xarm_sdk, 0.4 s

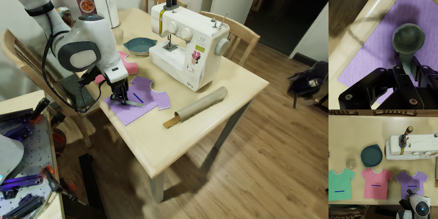R 442 64 22, 7 -7 -99, 66 75 0, 18. Camera 351 -428 552, 32 53 -78, 86 -50 1
arm.set_servo_cartesian([442.0, 63.9, 21.6, -179.7, 5.8, 138.6])
arm.set_gripper_position(178)

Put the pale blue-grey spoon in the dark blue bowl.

arm.set_servo_cartesian([444.6, 69.3, 47.3, -179.8, 5.9, 138.6])
arm.set_gripper_position(0)
